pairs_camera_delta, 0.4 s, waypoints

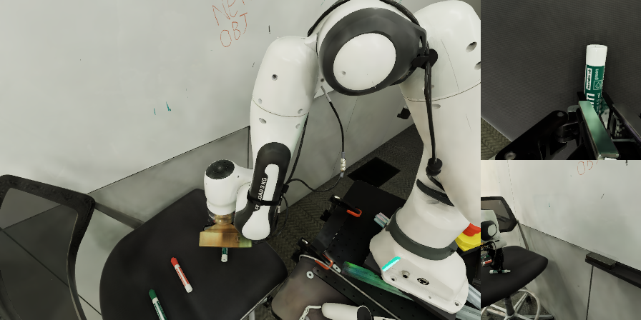R -50 277 810, 0 74 67, -100 -1 1, 18. Camera 653, 0 -75 -67

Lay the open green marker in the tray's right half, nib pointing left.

position x=-1 y=-24 z=-22 rotation rx=-0.1 ry=-0.2 rz=-0.1 grip=-18
